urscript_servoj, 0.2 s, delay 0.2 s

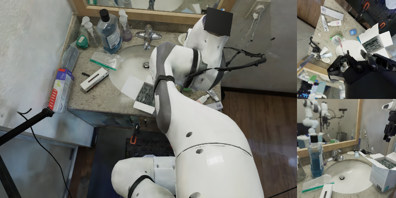R joints 6 -33 -20 -151 -7 126 -47, 390 -84 250, 12 7 -99, -61 79 -2, 50. Camera 43 26 909, 33 1 -94, 8 -100 1
servoj([0.1021, -0.5680, -0.3460, -2.6287, -0.1166, 2.1992, -0.8248])
rq_move(110)

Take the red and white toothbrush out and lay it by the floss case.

servoj([0.3367, -0.3855, -0.7793, -2.5632, 0.1661, 2.3450, -1.5003])
